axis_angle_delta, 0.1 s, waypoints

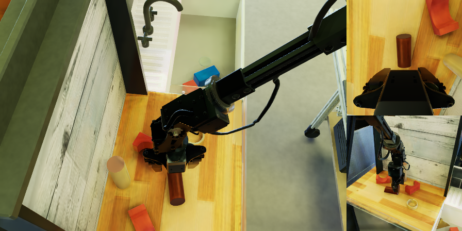R 359 104 138, 0 1 -100, 98 21 0, 45. Camera 332 314 683, 7 -49 -87, -99 -13 0

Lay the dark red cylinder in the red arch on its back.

position: -0.1 0.3 -0.2; rotation: -0.07 -0.03 1.00 1.4; gripper: 4.6
